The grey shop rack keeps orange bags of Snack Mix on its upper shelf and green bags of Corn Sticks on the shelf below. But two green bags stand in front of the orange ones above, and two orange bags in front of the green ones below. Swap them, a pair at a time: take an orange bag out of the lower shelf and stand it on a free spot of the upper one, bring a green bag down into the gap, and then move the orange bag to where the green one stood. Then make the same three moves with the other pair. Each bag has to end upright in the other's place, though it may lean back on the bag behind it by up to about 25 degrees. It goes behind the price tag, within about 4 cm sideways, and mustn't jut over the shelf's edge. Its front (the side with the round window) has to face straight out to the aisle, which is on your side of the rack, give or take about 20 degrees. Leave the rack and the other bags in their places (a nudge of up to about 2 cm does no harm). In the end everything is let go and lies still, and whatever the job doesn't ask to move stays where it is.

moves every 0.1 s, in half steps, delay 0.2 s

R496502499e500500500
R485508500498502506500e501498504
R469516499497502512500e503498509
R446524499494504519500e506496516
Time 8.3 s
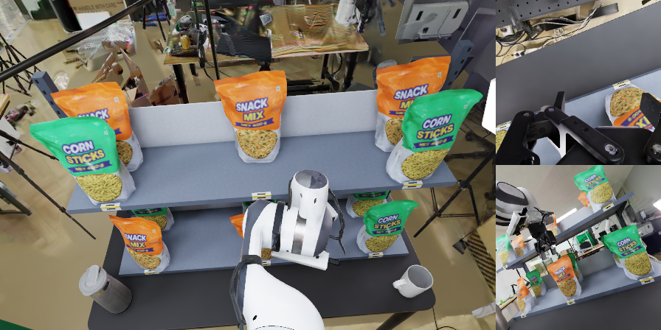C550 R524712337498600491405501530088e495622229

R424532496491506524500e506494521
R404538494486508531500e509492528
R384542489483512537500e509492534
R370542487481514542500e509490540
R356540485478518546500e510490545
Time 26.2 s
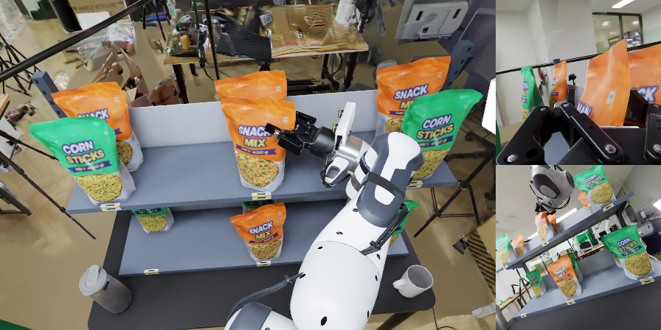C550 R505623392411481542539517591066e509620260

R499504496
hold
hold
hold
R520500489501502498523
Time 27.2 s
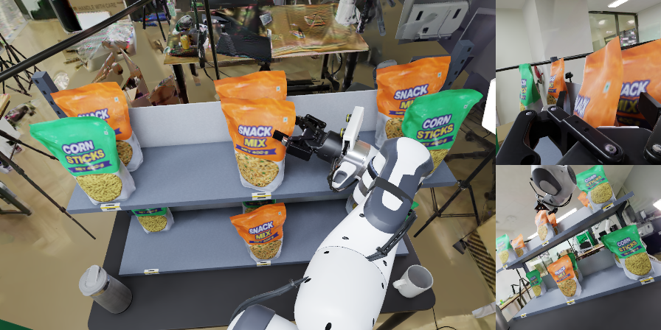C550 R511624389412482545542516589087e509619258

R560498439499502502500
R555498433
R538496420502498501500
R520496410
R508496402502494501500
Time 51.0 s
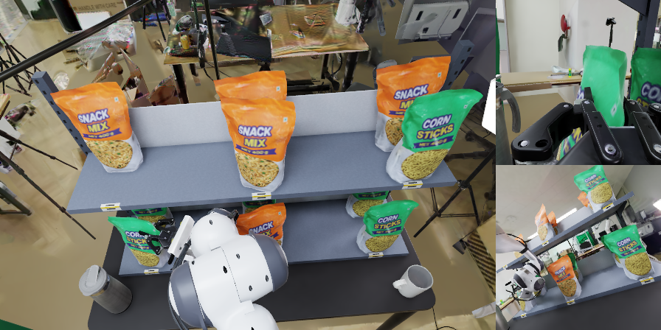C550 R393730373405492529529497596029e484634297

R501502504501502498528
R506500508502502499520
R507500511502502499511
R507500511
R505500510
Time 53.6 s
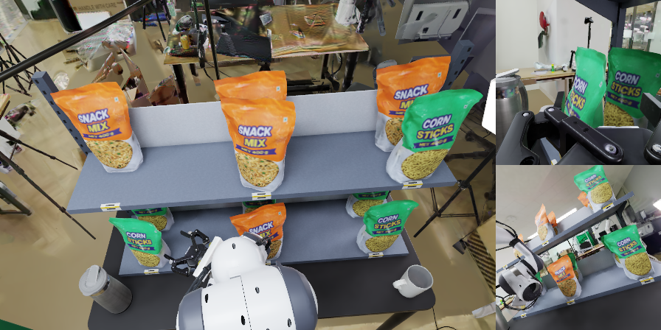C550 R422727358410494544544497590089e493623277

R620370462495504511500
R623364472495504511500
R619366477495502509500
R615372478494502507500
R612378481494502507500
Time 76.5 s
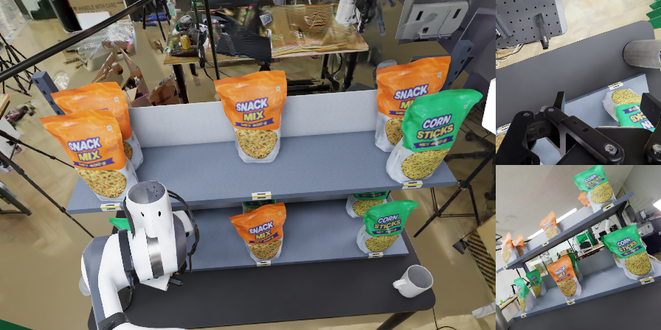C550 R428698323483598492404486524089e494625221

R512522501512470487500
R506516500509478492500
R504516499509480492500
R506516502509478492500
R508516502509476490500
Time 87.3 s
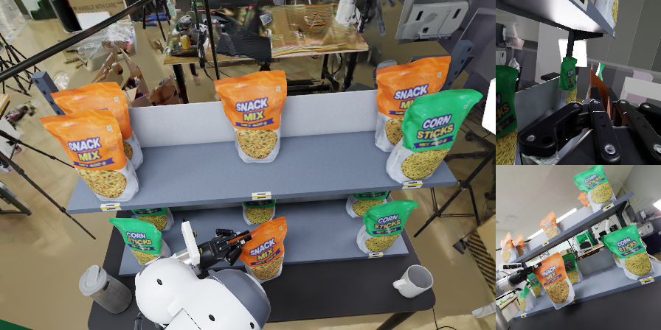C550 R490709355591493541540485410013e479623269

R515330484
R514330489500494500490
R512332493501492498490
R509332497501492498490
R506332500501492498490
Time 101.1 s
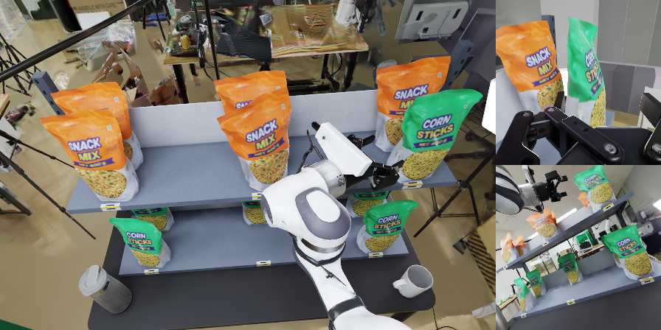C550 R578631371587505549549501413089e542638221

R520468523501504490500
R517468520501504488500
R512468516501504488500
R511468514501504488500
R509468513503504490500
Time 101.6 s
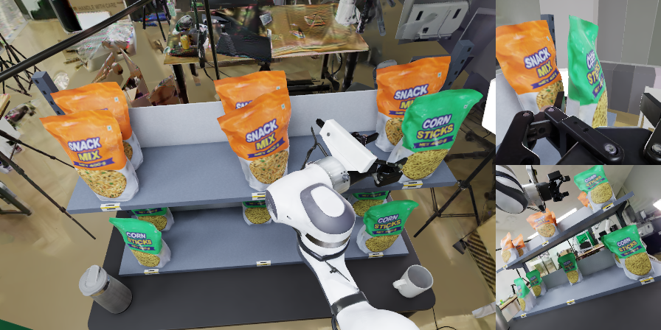C550 R581631373587505549549501413089e542637223

R509468513503502490500
R507474511502502492500
R506482508500502494500
R503492505
hold
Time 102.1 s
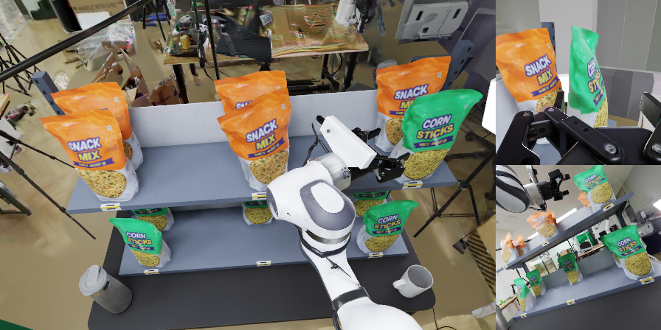C550 R582628375588501548548500412089e541636225

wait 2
R501502496
R501502496
R504484516502508501500
R508466536502516501500
R517446563500526500493
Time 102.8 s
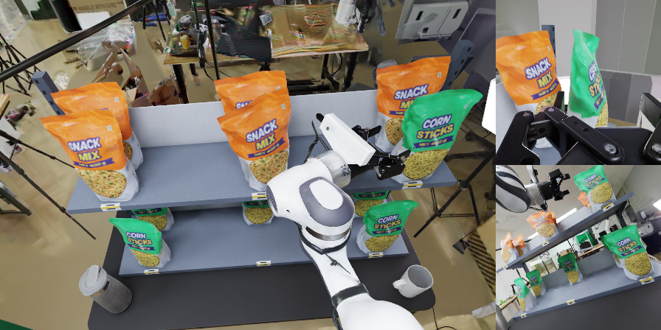C550 R582627376588500548548499412089e540634227

R524434582499536502493
R544446578499532502494
R562458564498526499500
R572472544500520500500
R582486535499512502500
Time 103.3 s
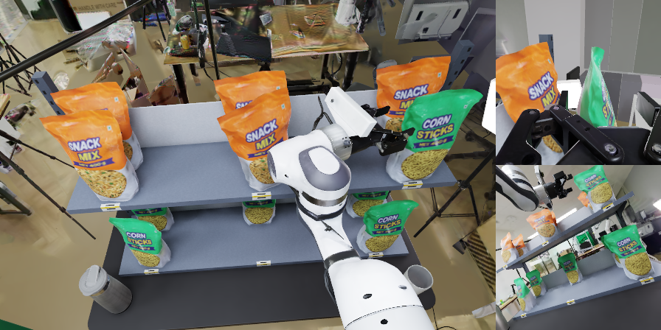C550 R587619386592500538538500408081e535628241

R579494528501508504500
R568498524501504504500
R554500522
R532500518
R516502511
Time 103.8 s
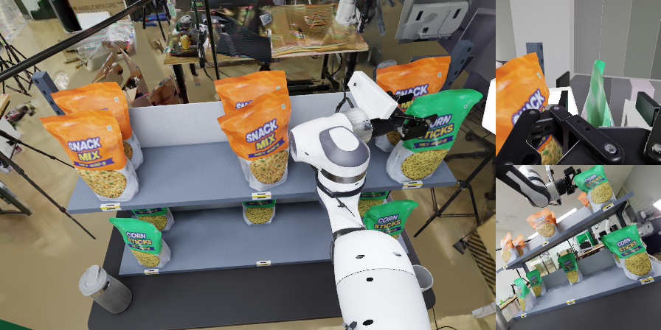C550 R602616392594498533533499405081e530625252

R502502507
R496506505500502506460
R497506503500502506460
R499508502500502506460
R499508502500502506460
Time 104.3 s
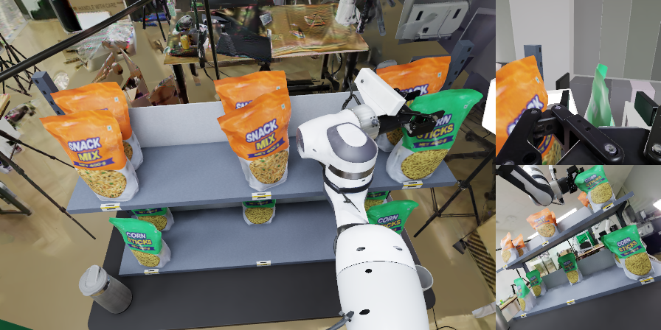C550 R605616394595498532532499405074e529624254

R499508502499502504460
R499506502499500502460
R500504500499500502460
R500502500499500502467
R500502500499500502476
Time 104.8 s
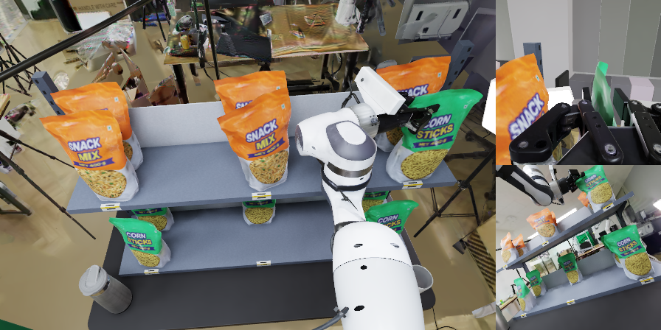C550 R605616394595500532532500405029e528624255

R498502499500500500481
R498502499498498499482
R498502499498498499483
R498502499498498499483
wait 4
R499476496
R503452490
R503452490
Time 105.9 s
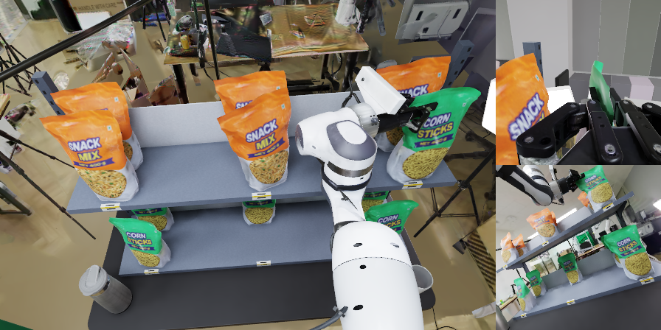C550 R605616394595500532532500405018e528624255

R505454489
R505460489
R505466491
R505468491
R502472492
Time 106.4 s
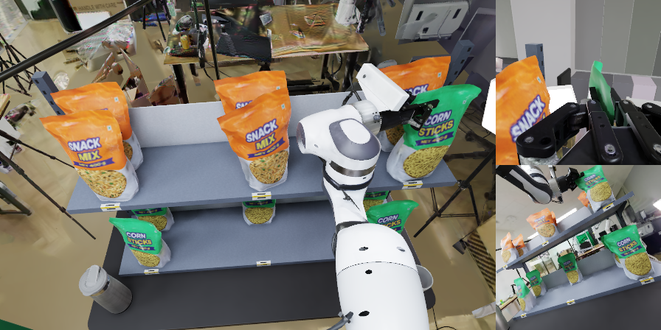C550 R605614394594501533533499406018e529624254

R502480494
R501490496
hold
hold
hold
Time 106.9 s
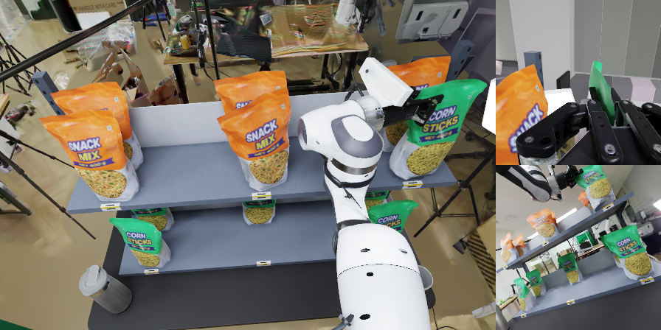C550 R605610393594501533533500406018e529624254

hold
R487500475
R475500451
R463500428
R455504414
R458506417
R458506410
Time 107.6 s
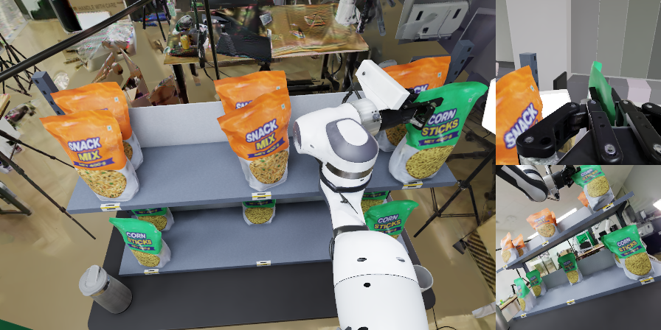C550 R602609388595500531531499405018e528624249

R457504406
R458502410
R454502409
R451502406
R453504411
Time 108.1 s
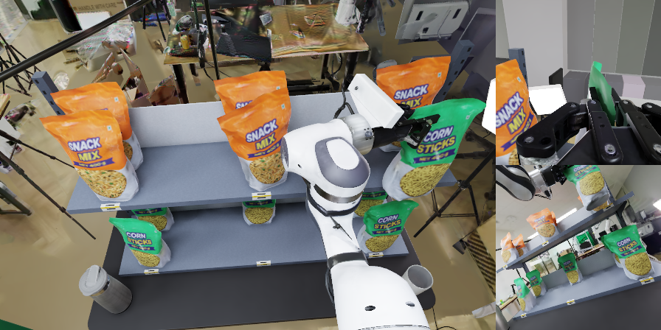C550 R595609374595502530530499405018e530627236

R445520417
R439536425
R438546434
R436560450
R436572462
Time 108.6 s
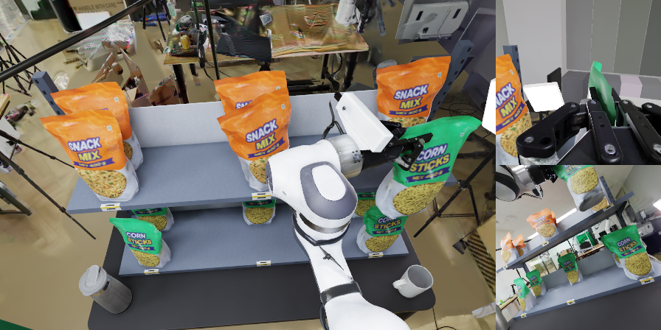C550 R586611361595501531531498405018e532631223

R436580471506500500490
R451566477509500498490
R450564479509500498490
R451564477509500498490
R445570475509500498490
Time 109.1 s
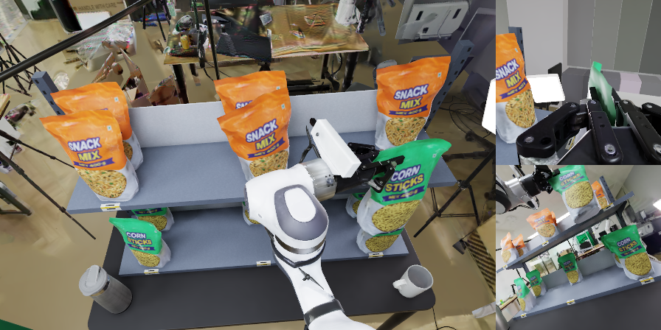C550 R575624358595501532532497405018e532633219

R453556476509500498490
R452558478509500498490
R451560477509502498490
R444568477509502498490
R454554480507502498490
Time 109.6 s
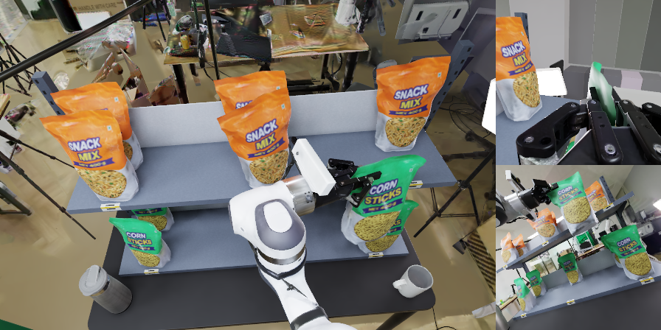C550 R566636356595501532532497405018e531633218

R451556483507502498490
R448558485509502498490
R442566485509502498490
R450552487509500498490
R447554488507500496490
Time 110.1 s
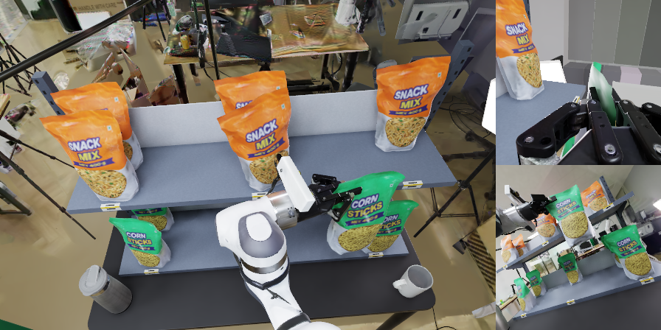C550 R558648355595502532532497405018e529631220

R445554488509500497490
R440562484509502497490
R450550487509502497490
R448550487509502497490
R448552487509502497490
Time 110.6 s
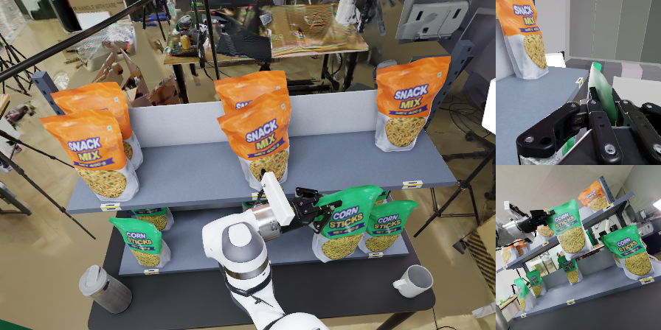C550 R548661354595502532532497405018e526628225

R442560485509502497490
R451546488508500494490
R450548487508500494490
R450550487510502495490
R444558484510502495490
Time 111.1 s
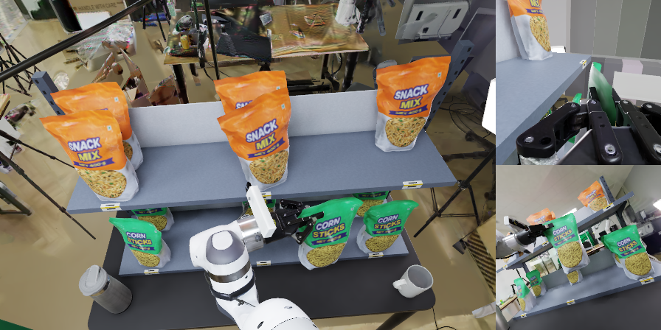C550 R539673353595502533533497406018e521624233

R452542486510502495490
R450544485508502494490
R450546485510502495490
R444554485510502495490
R453538488511502493490
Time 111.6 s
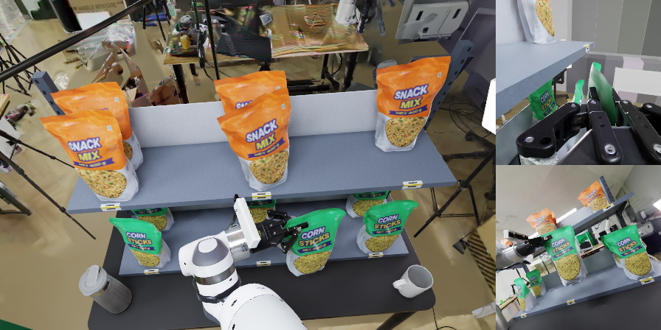C550 R530686352594502533533497406018e514621242

R453538490511502493490
R450540492511504493490
R445548490510504495490
R454536493511504493490
R451540496511502493490
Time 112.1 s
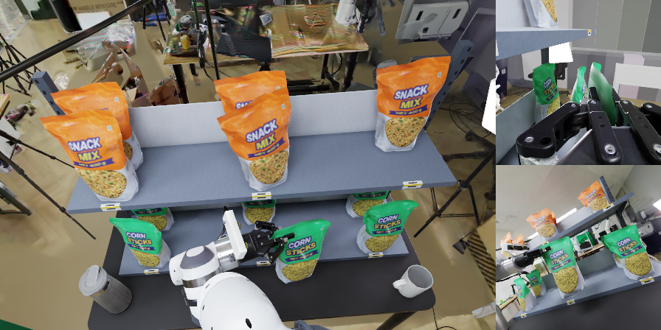C550 R521698350594502533533497406017e504619252

R449544497510502495490
R442554497510502495490
R454540499509502497490
R453538519509500497490
R452536536509500497490
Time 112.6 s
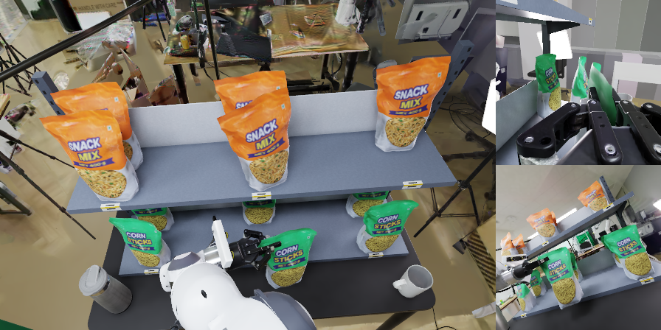C550 R512710349595501532532497405017e491620263

R458526536509502498490
R461516553509502498490
R465506569509502498490
R474496561509502498490
R481490572509502498490
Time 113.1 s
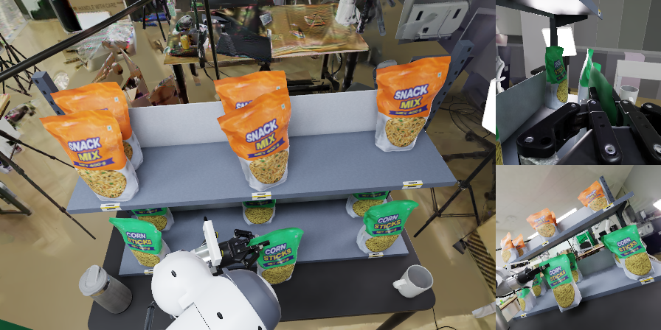C550 R503718356594500533533497406017e479624272

R484488581507504498490
R492484571505502497490
R490482576506502495490
R490480574506500495490
R491478572506498495490
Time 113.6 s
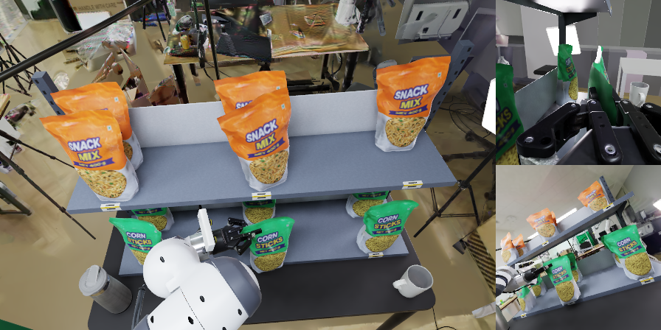C550 R498720367595500531531499405017e472628280

R494476563504498495490
R499478546504498495490
R504480528504498495490
R505486518506496495490
R507488512506496495490
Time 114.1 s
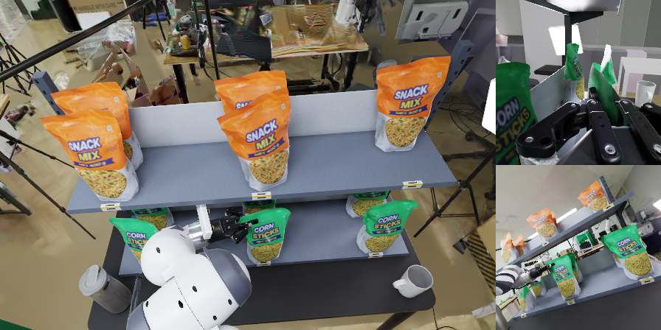C550 R496721376595500530530499405017e468632285

R507492511506496495490
R507492511506496495490
R503492509507496496490
R500496506507496496490
R496500505508496494490
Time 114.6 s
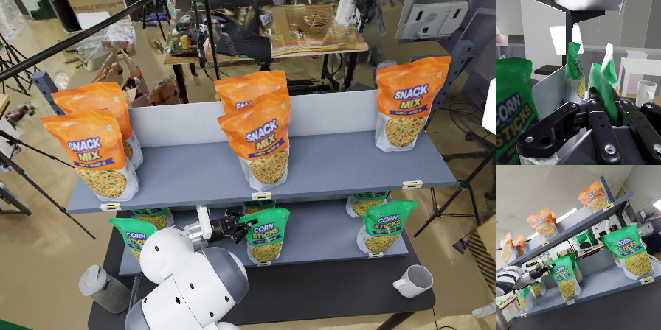C550 R495723377595500531531498405017e466634286

R493502502508496494490
R495502503508496494490
R499500504507496496490
R501500502507498498490
R503500503509498498490
R504500501509498498490
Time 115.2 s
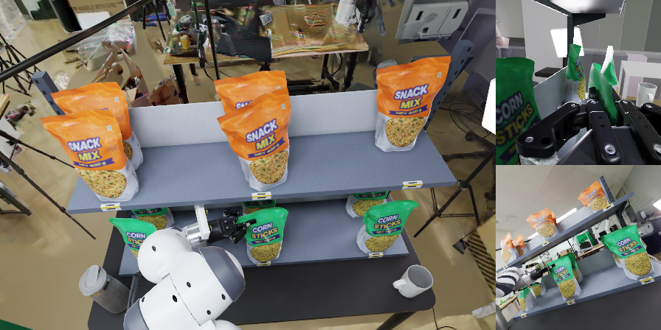C550 R494723377595498531531497405017e465635287

R504500501509498498490
R504500501509498498490
R504500501508498500490
R507486504508498500490
R508472509508498500490
R516464524506498502490
R521456535506498502490
R524454538506496502490
R520460531506496500490
R515468521504496499490
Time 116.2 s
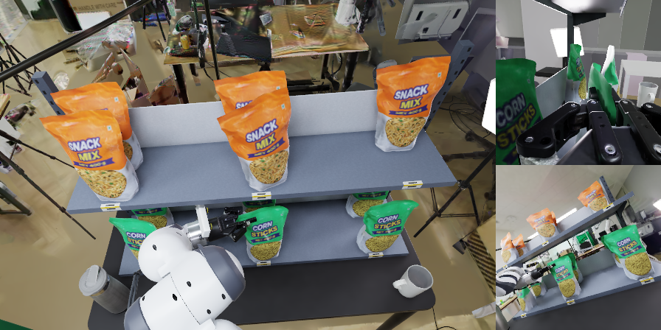C550 R495723380595499530530498405017e465635288

R509476511505496497490
R507482511503496497490
R508486509505496497490
R508490509505496497490
R508490509505496497490
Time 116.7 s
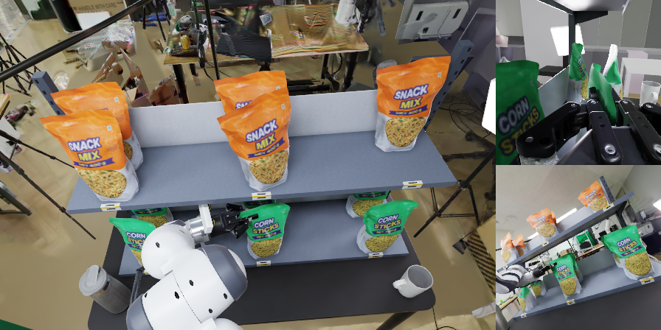C550 R496723382595500530530499405017e466635288

R502492507506496495490
R498496506506496495490
R495500503506496493490
R493502502506496493490
R493502502506496495490
R498502501506496495490
R501500502505496497490
R502500501507496498490
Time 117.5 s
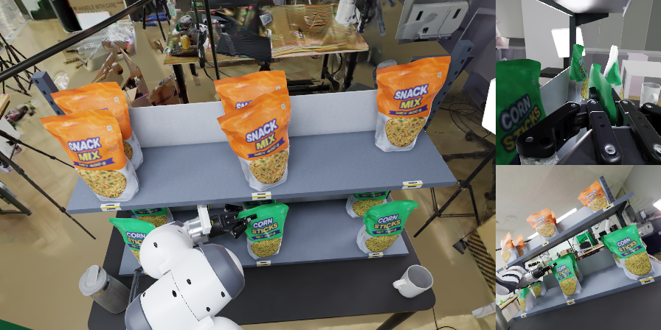C550 R495723382595498530530498405017e465636289

R504500501507496498490
R504500501507496498490
R504500501507496498490
R504500501507496498490
R504500501507496498537
R504500501507496498537
R504500501507496498537
R504498501506496500528
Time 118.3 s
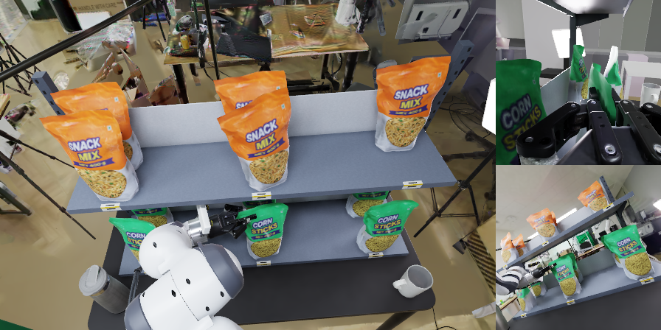C550 R494723382595498530530498405022e464637289

R503494503506496500520
R502490501504498499511
R502492501
R502492499
R503492497
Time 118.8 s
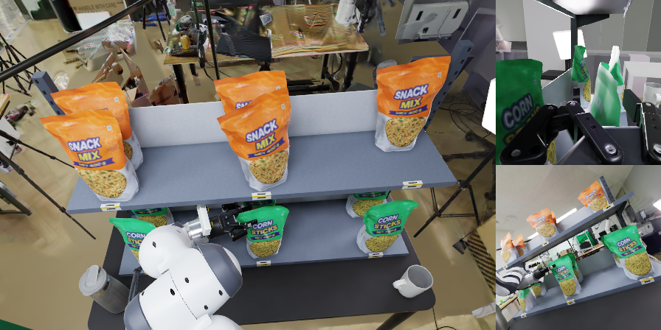C550 R494724382595496531531500405055e464637290

R503494497
R503494497
R501496496
R501496496
R501496496
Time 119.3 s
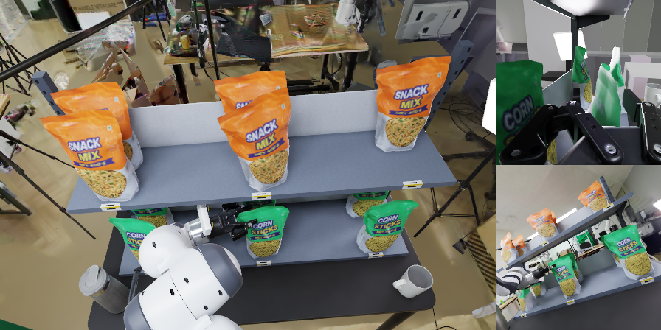C550 R495724383595496532532500405055e464637290

R476496489499498502534
R451496481499494502534
R425498472500492500532
R408500464500492500523
R406500459500496500515
